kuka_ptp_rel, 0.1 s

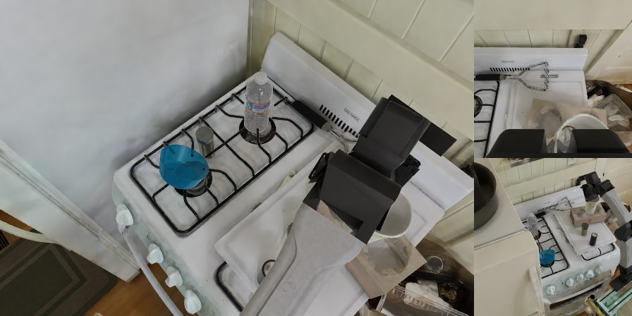R joints -2 112 135 -72 11 8, 446 -38 288, 64 -20 -74, -25 -97 5, 3. Camera 148 9 815, 38 27 -88, 58 -82 1

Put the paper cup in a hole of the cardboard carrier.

PTP_REL {A1 -0.94, A2 0.17, A3 -0.70, A4 0.82, A5 -0.30, A6 -0.70}
GRIP(0.8)
